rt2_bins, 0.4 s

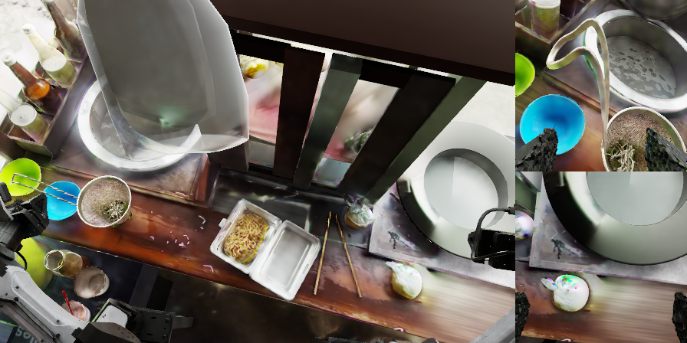R 269 -475 308, 45 0 -89, 0 -100 0, 94. L 227 523 267, 83 15 -54, 31 -92 22, 57. Camera 53 -15 1065, 37 5 -93, 14 -99 0

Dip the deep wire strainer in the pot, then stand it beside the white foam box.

0 128 128 128 128 128 128 0 128 128 128 128 129 128 102
